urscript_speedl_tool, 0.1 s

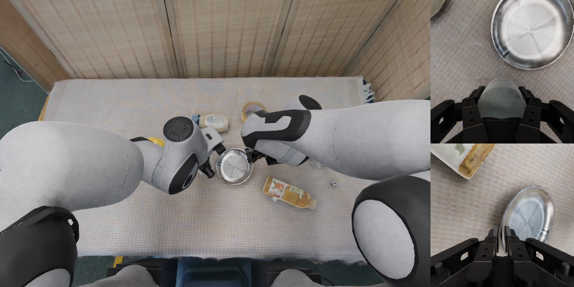R 133 824 290, -32 94 -11, -91 -34 -25, 8. L -41 805 254, 13 99 4, 60 -4 -80, 47. Camera 879, 0 92 39, 100 0 0

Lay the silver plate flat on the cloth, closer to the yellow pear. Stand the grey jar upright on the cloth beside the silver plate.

speedl(in_tool([0.068, 0.189, -0.002, -0.37, -0.04, -0.01]), a=5) # right
rq_move(255) # right
speedl(in_tool([-0.217, -0.065, -0.017, -0.02, 0.00, 0.43]), a=5) # left
rq_move(235) # left
